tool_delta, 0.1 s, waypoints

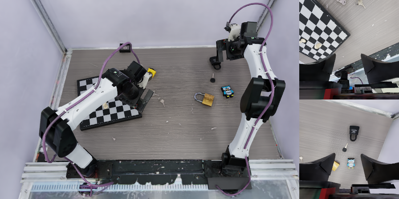R 359 780 681, -15 77 62, 97 1 23, 86. L -91 783 419, 18 95 27, 85 0 -53, 83. Camera 953, -2 87 49, 100 3 0

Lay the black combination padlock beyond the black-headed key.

R500500502499500500501 L500500500501499500501
